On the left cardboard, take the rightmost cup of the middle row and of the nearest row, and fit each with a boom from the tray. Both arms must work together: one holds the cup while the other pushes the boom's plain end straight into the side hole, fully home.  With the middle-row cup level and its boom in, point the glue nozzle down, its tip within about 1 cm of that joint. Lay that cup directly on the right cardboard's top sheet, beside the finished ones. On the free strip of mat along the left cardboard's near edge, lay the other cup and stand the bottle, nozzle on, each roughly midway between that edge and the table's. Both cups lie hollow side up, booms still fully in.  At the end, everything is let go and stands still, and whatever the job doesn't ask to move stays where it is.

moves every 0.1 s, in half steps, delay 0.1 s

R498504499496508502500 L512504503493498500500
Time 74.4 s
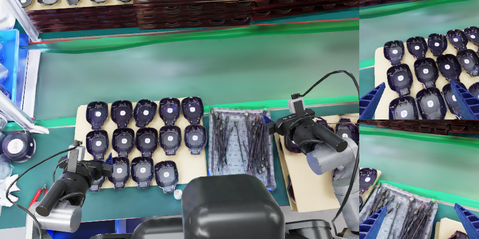C569 R590749354471559576594502534104e627720244 L434749318515558580598499482104e424722204

R497510498490516505500 L526506505487498501500
R486520496479536510500 L562510511473496504500
R482526495471554515500 L586518515459492504500
R468532494465566520500 L615514525451494506500
R469538492459574523500 L626518527444494509500
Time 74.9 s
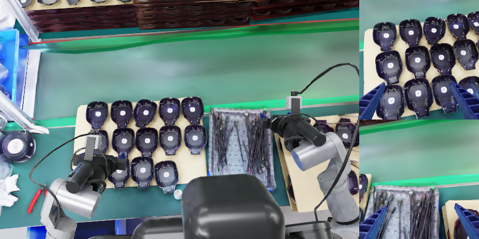C569 R589755353491571570599514499104e621725252 L446754319508578562600496491104e419724223

R468540491456576524500 L626524530452490504500e523466732
R471540493457576522500 L622532529461486498500e525438678
R471542493457578522500e465462601 L601548520482478488474
R472542491454578523500e511424598 L596556522503472478474
R485544490456582519500 L597570513515466467460
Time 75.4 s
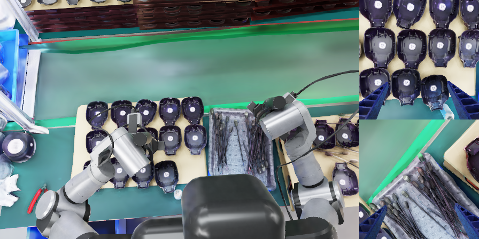C569 R581766350510593535567519429104e604726277 L476762326506593537599489509086e425721265

R485544490459582519500 L592574509522460462473e528556435
R475546486471582519486e470482535 L589576503524462463460e534556422
R478544490481586514486 L589576503523466468472
R474548488492590509473 L578576501516474475475
R473548490498594506480 L567576500510482480489
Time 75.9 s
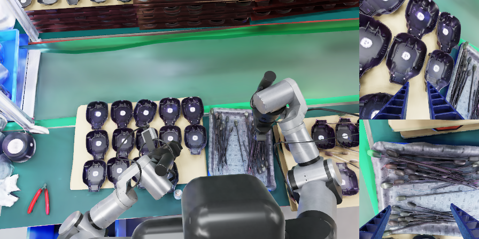C569 R576777347507600502493502400087e600719288 L499779331517578561583455534026e436736250

R473550487499592504471e487526480 L546564503505490489494
R474550488501592503481e491522480 L534558498
R477552488502592501472 L519538503
R471552486502592504481 L514524500
R474544488501582506471 L506508502
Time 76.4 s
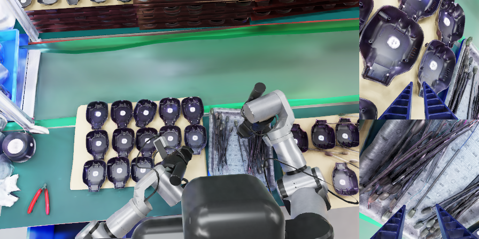C569 R569790345504600498419502442042e594726284 L508792332518574564577448538018e445741244

R478538490502572504480 L504502501
R485526493501550503489e495508490
R490518493499530502500e508500498
R503508499501514498500
hold
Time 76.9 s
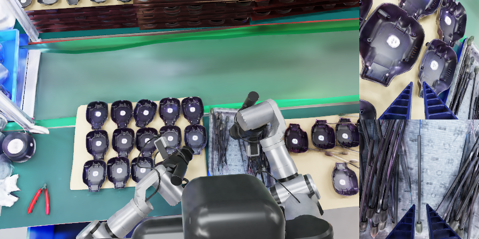C569 R566797343500600498401500486019e590730280 L509793332518574564577449538018e446741244

hold
hold
hold
L502502501
R499502502 L502506504500504500500
R499504502497502501500 L504508505500506500500
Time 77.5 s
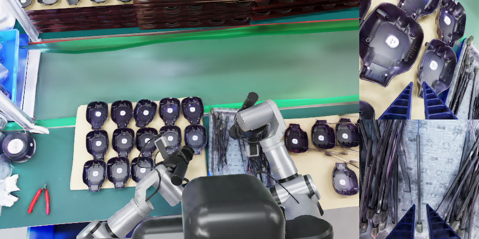C569 R566797343500600499401500487019e590730280 L509793332519574564577448537018e446741245

R500504500e514490511 L501508506499506502500
R499502502500502500495e518488509 L502508504500506500500
R506502502501500498495 L501508506502506501500
R502502501 L499510504499506502500
R501502503 L502506504500506500500
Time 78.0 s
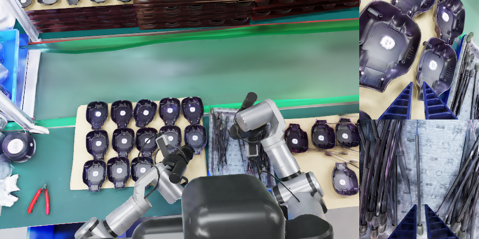C569 R566798343500600498401500489014e592729281 L510795333522574563579448533018e445740246

R502504501497500501500 L501506506
Re510488511 L503510502
R499502502498502499500e512488510 L504510501
R503502502 L504508501
R501504503 L503508502
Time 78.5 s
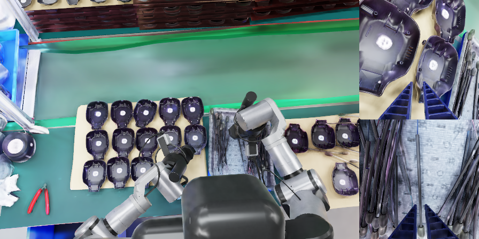C569 R566799343501600496401500489014e593728282 L511797334523574563580448531018e445740247

R502508501 L503508502
R500510500 L503508502
R500510500 L504508501
R501510498e512494503 L506508502
R501510498e512492503 L506508502e500496512
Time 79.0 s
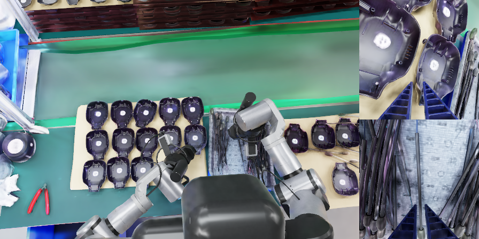C569 R566801343500600496401500490014e593728282 L512799335523574563580448531018e446740248

R503508502 L503508502e498496513
R499508502 L501508503
R500508500 L500506500
R500508500
R500510500
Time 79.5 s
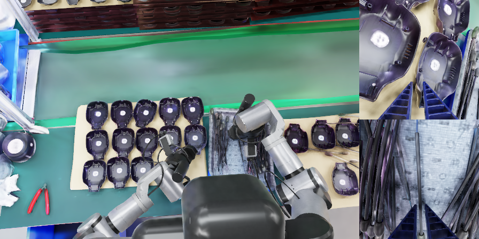C569 R566803343501600497401500490014e594727283 L513800335523574563580448531018e446740249

R501510498
R501510498
R500500500
hold
R501498498
hold
R500500500500500500485 L500500500500500500482
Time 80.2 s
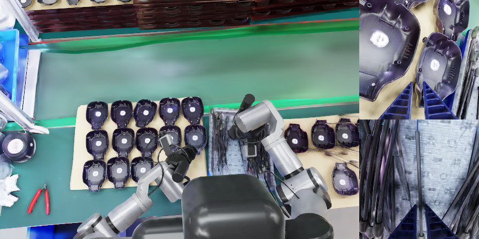C569 R566804343501600497401500490014e594727283 L513800335523574563580448531018e446740249

R500500500500500500485 L500500500500500500482
L500500500500500500493
L500500500500500500495
L500500500500500500495
L500500500500500500495
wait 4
R500494500 L500494500
R500488500 L500486500
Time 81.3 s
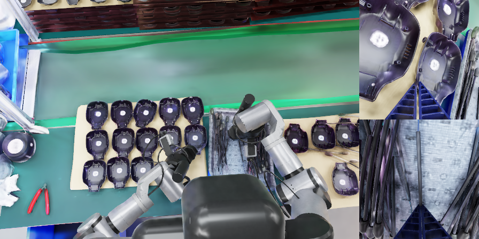C569 R566803343501600496401500489003e594727283 L513800335523574563580448531005e445740250

R497470501 L498470499500504500495
R496456502 L497456501500506500495
R481450511501500506497 L494454498503520499495
R469452515501500510497 L492458490503534499495
R443462525498498518497e492476531 L481472481503550499495
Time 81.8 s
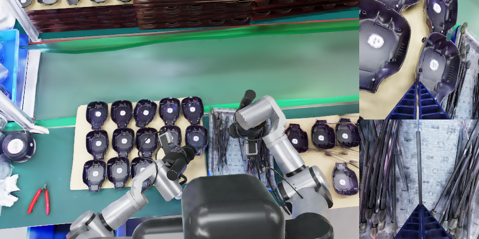C569 R564795344499600496401498490003e594725285 L512793333530575559583449523005e439736252

R422474533498498525497e480474537 L484480477504564498495
R414482540497500527497 L474490474503566499495
R406488539495498530497 L473492475503566502495e435412556
R402486541495498530497 L473494475503568502495e460420555
R404488538495500530497 L475496479502558501495
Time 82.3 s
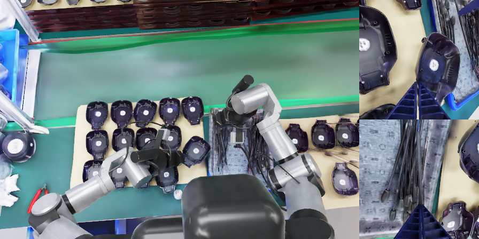C569 R540789353473596492405472488003e585719294 L508790323561574530579447469005e419718263

R444492523498500518497 L480496490502540501495
R449494517497500515497 L480494487502546501496
R425492520496500521497 L479494474500562500495
R414492508497500519497 L476494478500560500495
R427500491497500512497 L479492484500552500495
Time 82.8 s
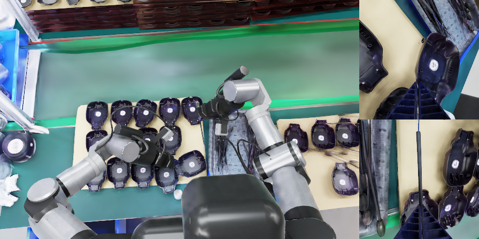C569 R523787358458590489411457488003e575713299 L504790316568574500558447437005e419711271

R444504473498500506497 L485494490500536500495
R458502466 L491494499503520499495
R481504464 L496496502503508499495
R490502467e529524481 L502496504
R500502478e530512491 L502496504
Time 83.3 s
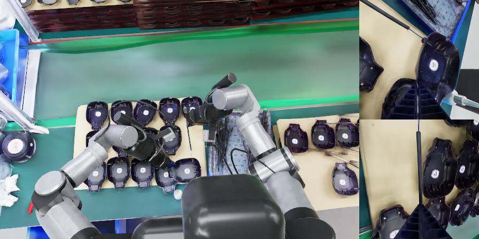C569 R512788351454588489413453490004e573718296 L501789314566574485541448425005e423711276

R502504487 L502496504
R499500494 L501496503
L501496503
L501496503
hold
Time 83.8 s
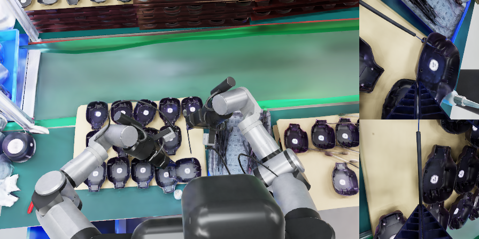C569 R512788348454588489413453489004e576720294 L501789314566574485541448425005e423711276

hold
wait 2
R505500496504502501497
R508498491506502502497
R509498489506502502497
R504496491
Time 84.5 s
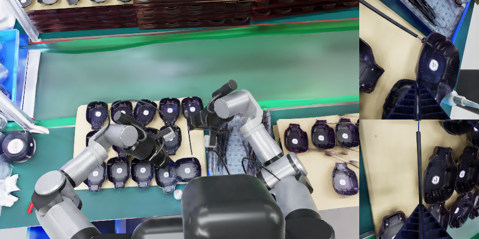C569 R513788347453588492413453489004e579722292 L501789314566574485541448425005e423710276

R502500489
R500500488
R502500494e514498500
Re512494503
hold
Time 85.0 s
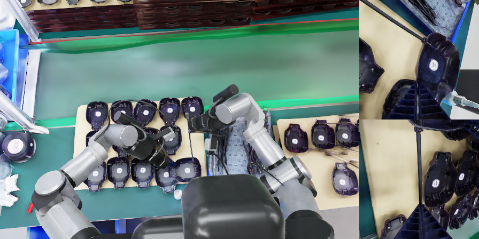C569 R514788345453588492413453489004e582724290 L501789314566574485541448425005e423710276

hold
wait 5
R499500497
hold
R499500494
R500500493
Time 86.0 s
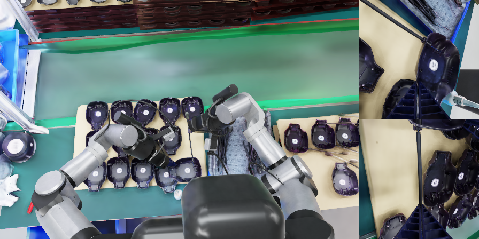C569 R514787345453588493413453489004e583723290 L501789314566574485541448425005e423710276

R502500489
R503502488
R503502485
R503502485
R502502489e514500497
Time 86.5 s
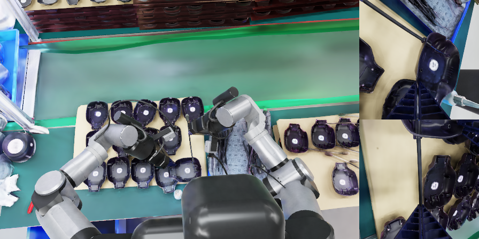C569 R514787343453588493413453489003e584724289 L501789314566574485541448425005e423710276

R502500489e516498498
R500500488
R499500490
R500500488
R502500487
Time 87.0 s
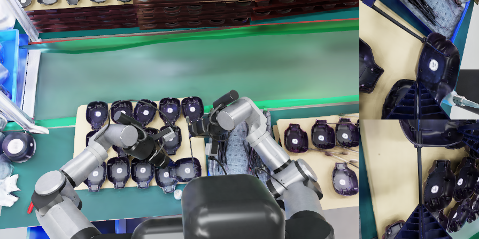C569 R514787341453588493413453489004e586725288 L501788314566574485541448425005e423710276

R499502487
R498500492
R499500494
R499500494
R500500500
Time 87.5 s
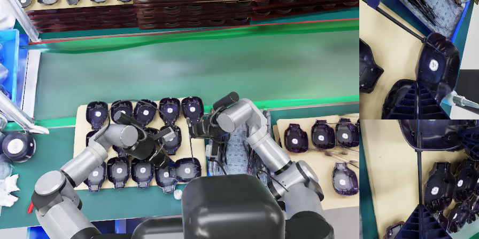C569 R515787339453588493413453489003e587725287 L501788314566574485541448425005e423710276

hold
hold
hold
hold
R500500500500500500514
hold
